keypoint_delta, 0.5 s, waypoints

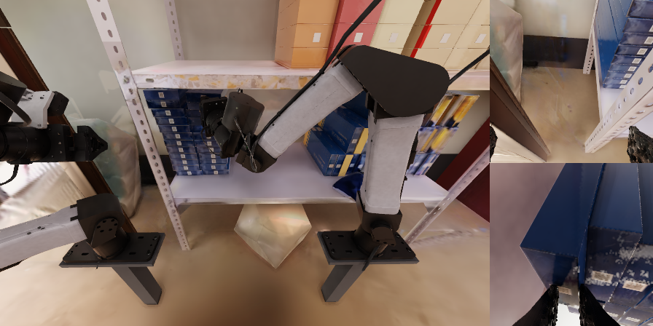R -110 134 497, -45 -25 85, -9 97 24, 17. L -364 190 339, -1 52 85, 100 -3 4, 93. Camera 426, 0 57 82, 100 0 0

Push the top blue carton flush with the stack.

R498505507500507502500498498 L500500500504500500495500500
